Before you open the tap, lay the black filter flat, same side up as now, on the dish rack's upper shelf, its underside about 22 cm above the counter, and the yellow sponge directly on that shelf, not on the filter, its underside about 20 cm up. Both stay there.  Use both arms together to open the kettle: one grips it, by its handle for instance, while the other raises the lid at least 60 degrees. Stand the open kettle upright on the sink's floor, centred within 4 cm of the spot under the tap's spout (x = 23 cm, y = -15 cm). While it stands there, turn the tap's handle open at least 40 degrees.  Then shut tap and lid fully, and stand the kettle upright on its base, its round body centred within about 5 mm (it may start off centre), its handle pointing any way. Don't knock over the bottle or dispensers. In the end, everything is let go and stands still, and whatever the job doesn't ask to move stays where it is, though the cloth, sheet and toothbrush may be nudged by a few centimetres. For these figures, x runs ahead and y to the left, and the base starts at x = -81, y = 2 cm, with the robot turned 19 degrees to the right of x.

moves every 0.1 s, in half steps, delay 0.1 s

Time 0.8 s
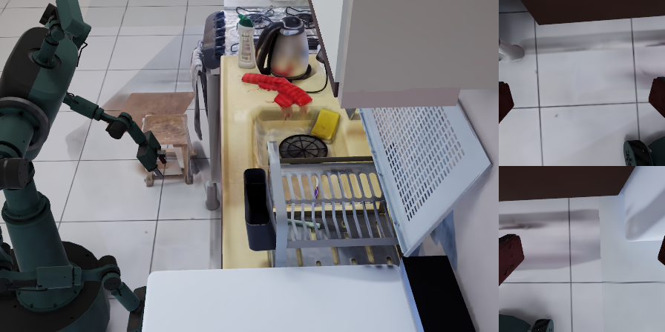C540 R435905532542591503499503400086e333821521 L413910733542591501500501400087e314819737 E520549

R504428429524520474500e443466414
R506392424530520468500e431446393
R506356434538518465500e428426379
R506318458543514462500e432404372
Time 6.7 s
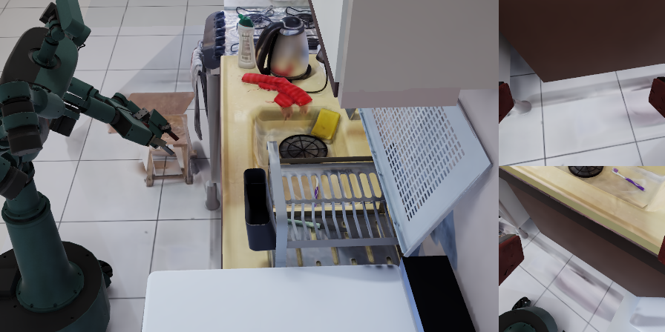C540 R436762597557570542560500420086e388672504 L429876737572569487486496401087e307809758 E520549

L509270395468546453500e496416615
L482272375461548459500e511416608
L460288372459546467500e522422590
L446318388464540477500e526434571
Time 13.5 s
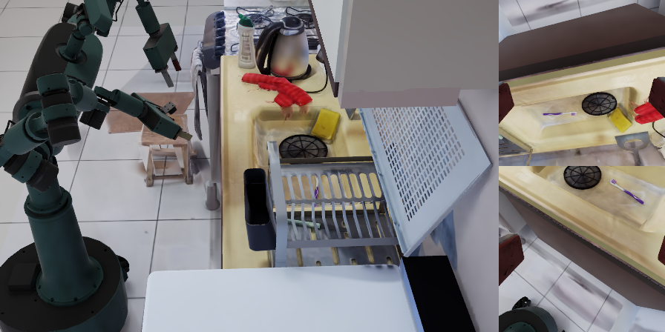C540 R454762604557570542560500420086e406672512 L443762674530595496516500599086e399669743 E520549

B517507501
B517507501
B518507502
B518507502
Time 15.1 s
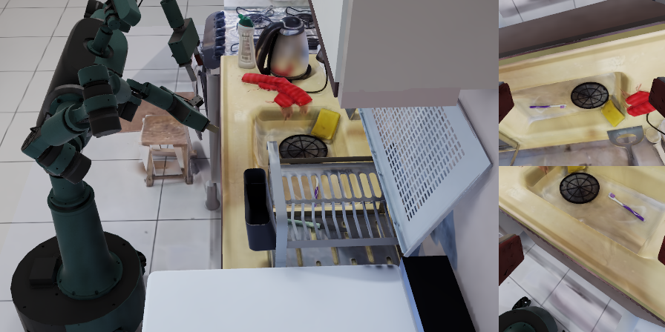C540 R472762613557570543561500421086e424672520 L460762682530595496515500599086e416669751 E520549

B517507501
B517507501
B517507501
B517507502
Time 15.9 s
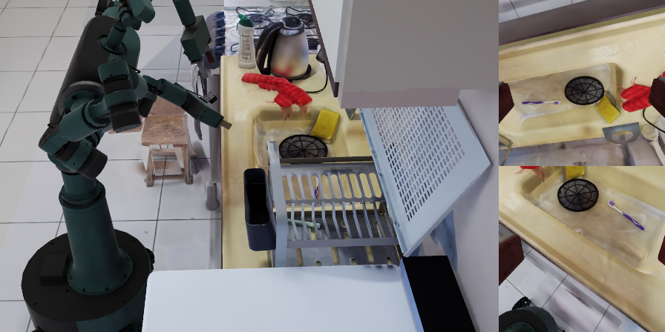C540 R481762617556570543561500421086e434672524 L469762687530595496515500599086e425669755 E520549

B518506501
B518507501
B517507501
B517507501
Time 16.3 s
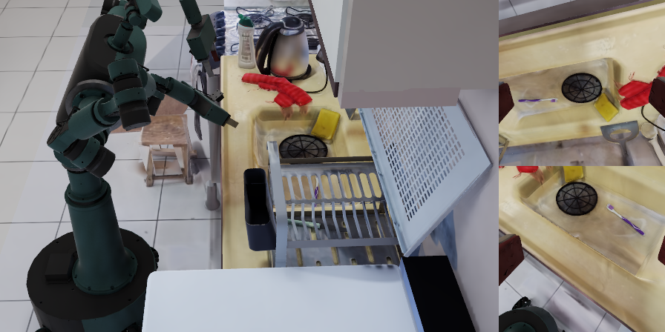C540 R485762619556570543561500421086e439672526 L473762689530595496514500599086e429669757 E520549

B517507502
B517507502
B517507501
B517507501
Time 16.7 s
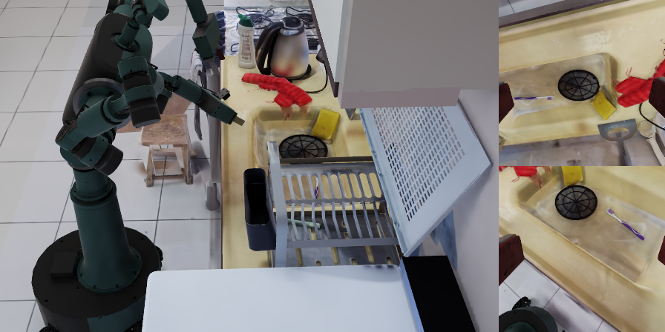C540 R490762622556570543561500421086e443672528 L478762691530595496514500599086e433669760 E520549

B517507501
B517507501
B518507501
B518507501
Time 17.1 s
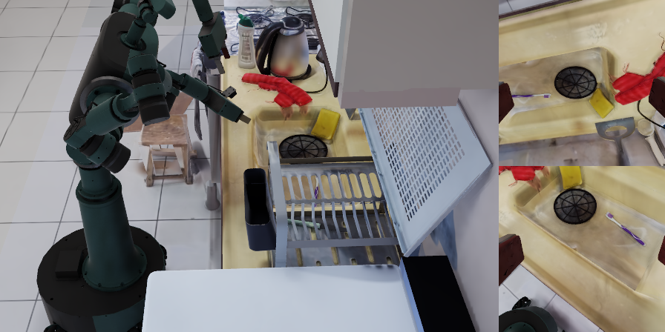C540 R494762624556570543562500421086e447672530 L481762693530595496514500599086e437669761 E520549

B518507501
B517507502
B517506502
B517506501
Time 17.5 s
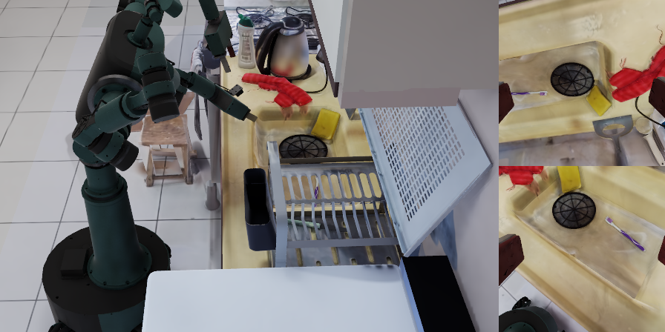C540 R498762626556570544562500421086e452672532 L486762695530595496514500599086e441669764 E520549

B517506501
B517507501
B517507501
B517507501
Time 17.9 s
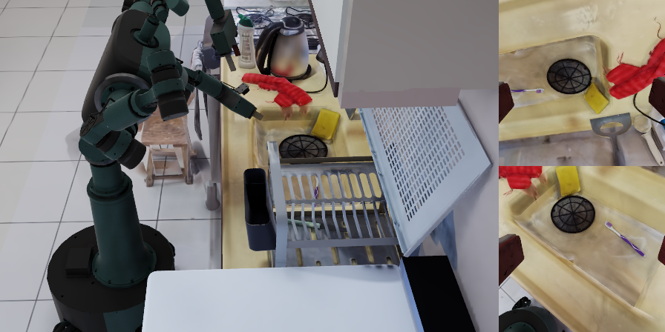C540 R503762628556570544562500421086e457672535 L491762698530595496514500599086e446669766 E520549

B518507501
B518507501
B518507501
B518507502
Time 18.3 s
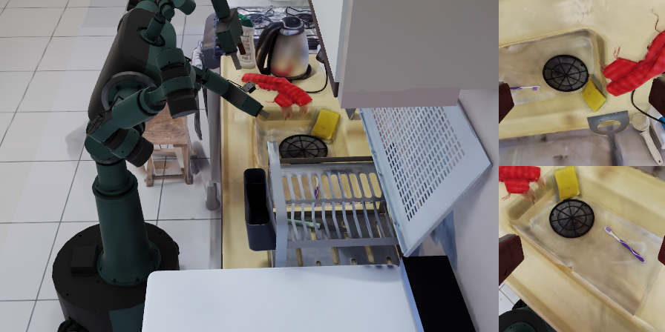C540 R508762631556570544562500422086e462672537 L495762700530595496513500599086e450669768 E520549

B517507502
B517507501
B517507501
B517506501
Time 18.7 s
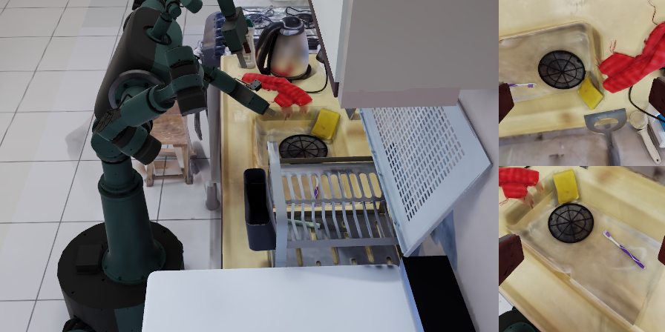C540 R512762633556570544562500422086e467672539 L499762702530595496513500599086e454669770 E520549

B517506501
B517506501
B517507501
B517507501
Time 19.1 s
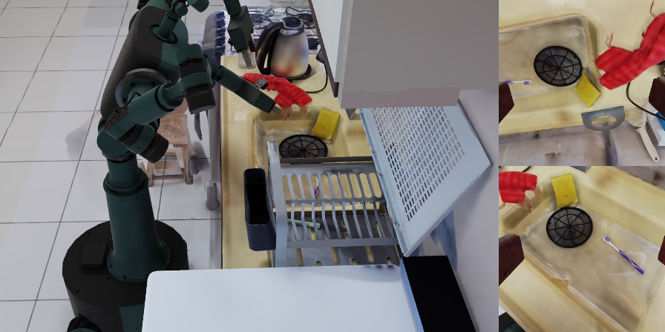C540 R517762635556570544562500422086e471672541 L504762704530595496513500599086e458669772 E520549

B518507501
B518507502
B513505501
B508503501
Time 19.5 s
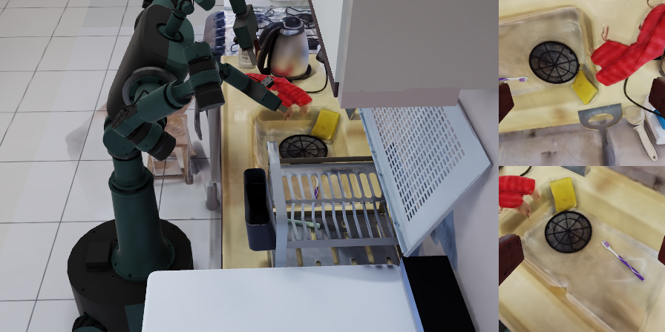C540 R521762638556570544563500422086e476672543 L508762707530595497513500599086e462669774 E520549

hold
hold
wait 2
R506504502e504502501
R519510507501500503500e513504511
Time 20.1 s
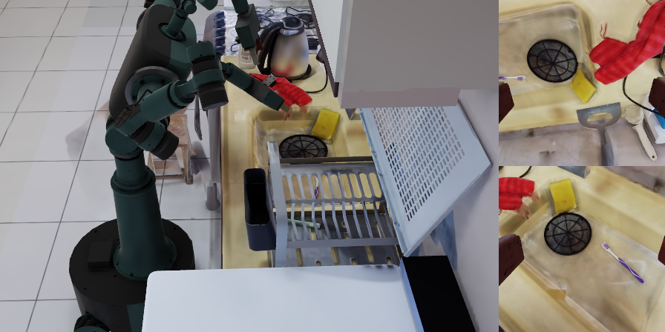C540 R522762638555570544563500422086e477672544 L509762707530595497513500599086e463669775 E520549

R537520516e524506522
R553530523500502504500e537510538
R564540529500502506500e546516548
R574550535498500506500e553522557
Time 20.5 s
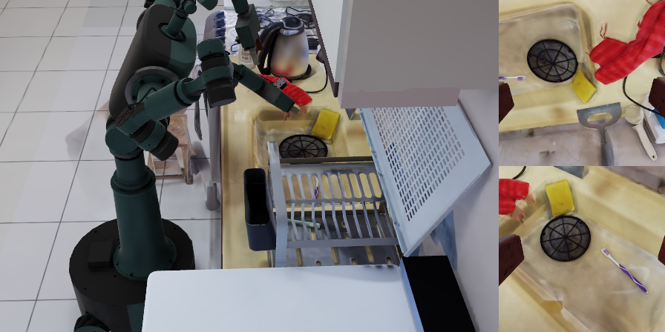C540 R531767642554572544562501422086e483673550 L509762707530595497513499599086e463669775 E520549

R581562540e558528566
R581570544499496504500e558536572
R580576548498494506500e556544576
R577582556496492505500e556552582
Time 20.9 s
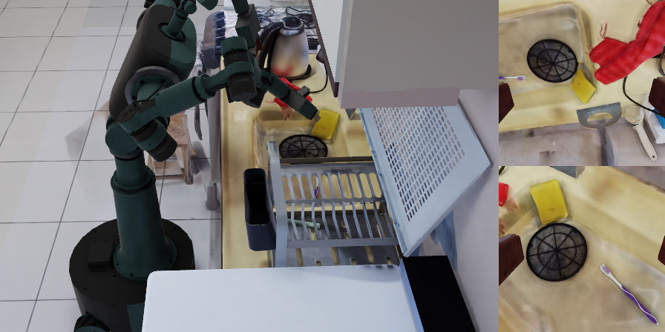C540 R549780651551574544563503423086e495680565 L509762707530595497513499599086e463669775 E520549

R569584561497490503500e551560584
R558584567497488503500e545564584
R546580569495484502500e536568583
R533578575497484503500e529570580
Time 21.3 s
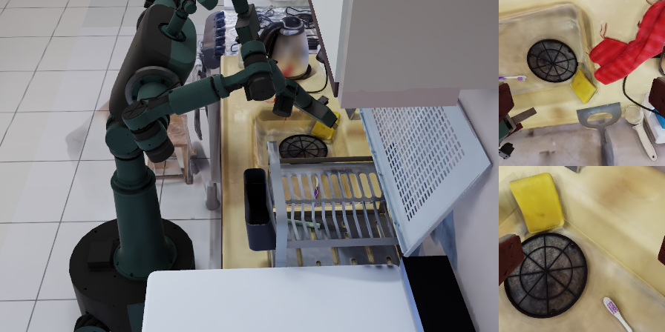C540 R564798664545576546569502428086e506693582 L509762707530595497513499599086e463669775 E520549

R521572579497484503500e522570577
R508564578497482501500e513566572
R501554574497482501500e508562561
R494546571499486502500e502554556
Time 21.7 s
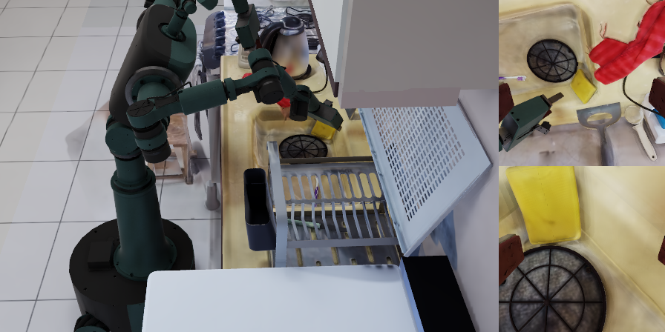C540 R568812681538578550578502437086e510707598 L509762707530595497513499599086e463669775 E520549

R488536564500486500500e499546547
R488526553499488502500e496538537
R489518539499492502500e496526526
R494508521e497514514
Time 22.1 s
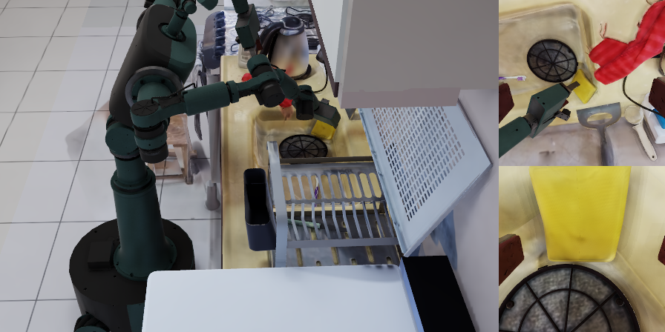C540 R567818692533579552583503444086e510716607 L509762707530595497513499599086e463669775 E520549

R497504507e499504504
hold
hold
hold
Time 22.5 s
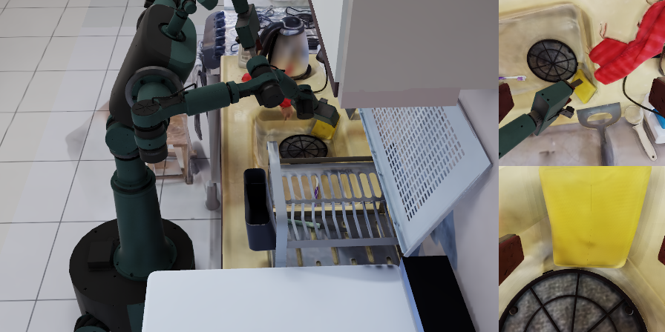C540 R566820695532579553584503446086e509718609 L509762707530595497513499599086e463669775 E520549

hold
R504510506
R511518511
R510522513
R510522513
R506518511
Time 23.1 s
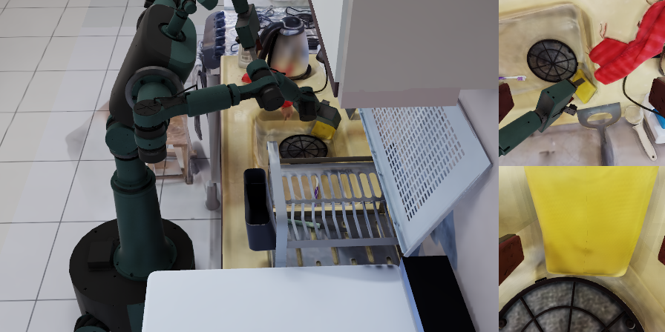C540 R568823697532579553584502446086e509723611 L509762707530595497513499599086e463669775 E520549

R506518511
R508520514
R507522516
R507522516
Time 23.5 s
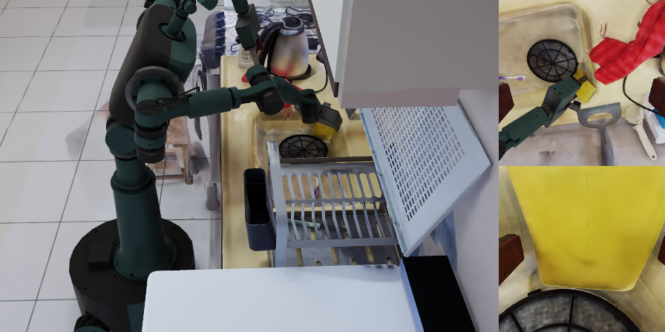C540 R569827699531579552584503446086e509727614 L509762707530595497513499599086e463669775 E520549

R500500500500500500500 B500500500
R500500500500500500500 B500500500
R519506505
R510512506
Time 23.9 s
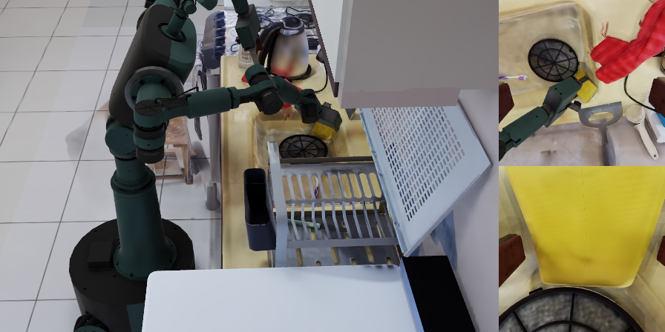C540 R569826699532579553583504444085e508727613 L509762707531595496513499599086e464669774 E520549

R505510498
R498502499
R505500493
R496494494e503488493
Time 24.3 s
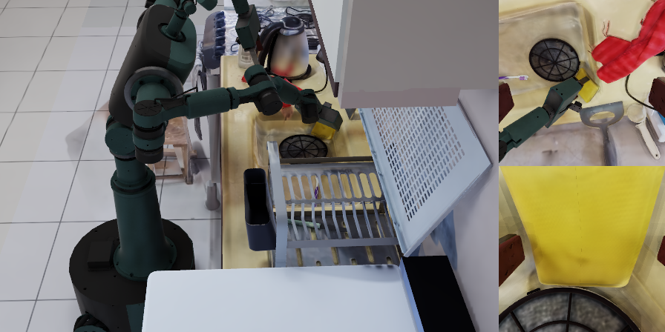C540 R569826698533579552583503444085e508727613 L509762706531595496514499599086e464669774 E520549

hold
hold
hold
hold
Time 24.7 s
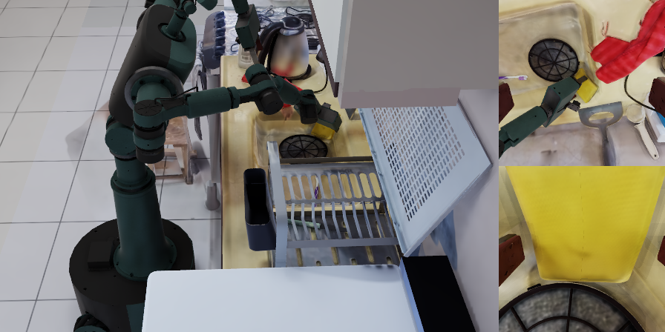C540 R569826698532579552583503444085e508726613 L509762706531595496513499599086e464669774 E520549

R497506503
R496510505
R497508501
R499508504
R500508506
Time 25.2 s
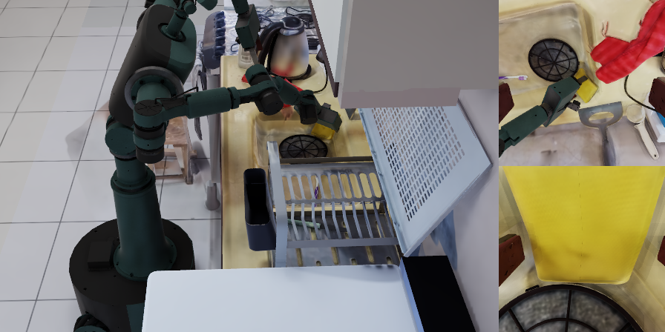C540 R569827698533579552583502444085e509727613 L509762706531595496513499599086e464669774 E520549

R498510506
R499508504
R499506504
R500506504
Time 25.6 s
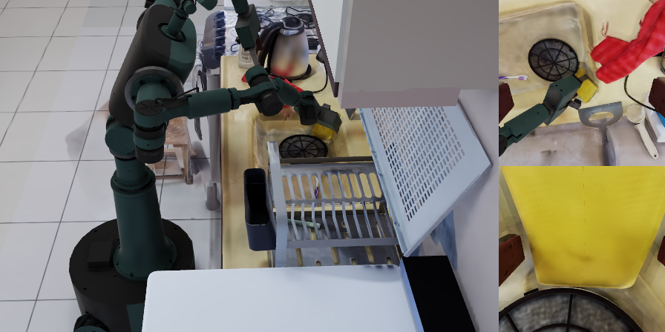C540 R569828699533579552583502444085e508728614 L509762706531595496513499599086e464669774 E520549

R500506504
R499506504
R498504506
R498504506
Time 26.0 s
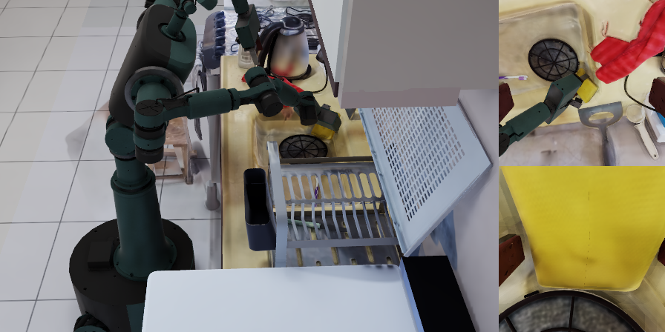C540 R569829699533579552583502444085e508729614 L509762706531595496513499599086e464669774 E520549

R499506504
R499506502
R499504504
R500504504
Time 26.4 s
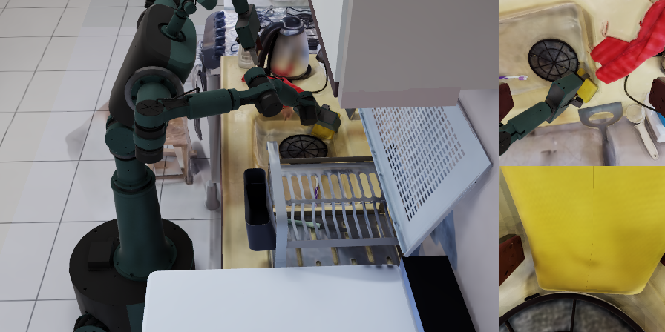C540 R569829700533579552583502444085e508730615 L509762706531595496513499599086e464669774 E520549

R500504504
R498506506
R498506506
R499504504
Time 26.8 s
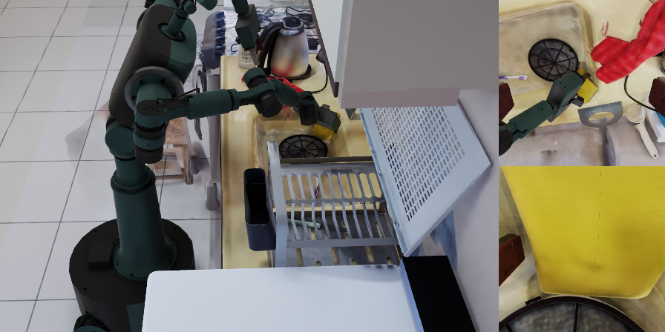C540 R569830701533579552583502444085e507731616 L509762706531595496513499599086e464669774 E520549

R499504502
hold
hold
hold
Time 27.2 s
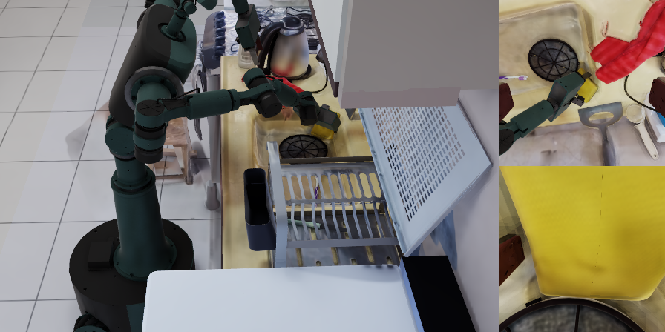C540 R569830701533579552583502444085e507731616 L509762706531595496513499599086e464669774 E520549

hold
R499502502500500500479
R497500501500500500479
R497500501500500500491
hold
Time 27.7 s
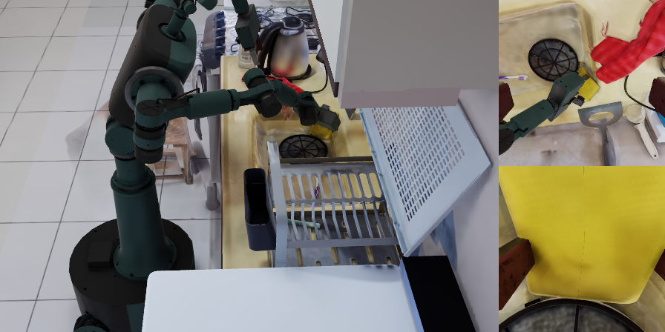C540 R569830701533579552583502444067e507731616 L509762706531595496513499599086e464669774 E520549

hold
hold
R496490499
R493480495
R492476493
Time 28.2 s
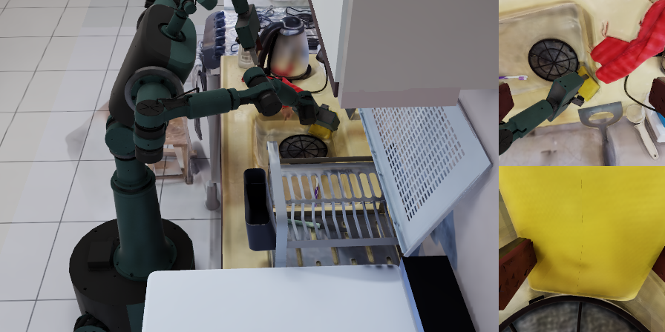C540 R568830701533579552583502444066e507730616 L509762706531595496513499599086e464669774 E520549

R492476493
R497484497
R497484497
R491480495
